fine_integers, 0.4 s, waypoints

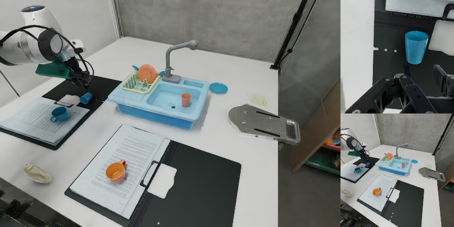R 697 276 87, 20 5 -98, -18 98 1, 40. Camera 223 -369 559, 67 29 -69, 39 -92 0
69740,27648,8711,-2660,29221,441,3960

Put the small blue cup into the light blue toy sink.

69312,27413,2390,-3431,29137,422,7303
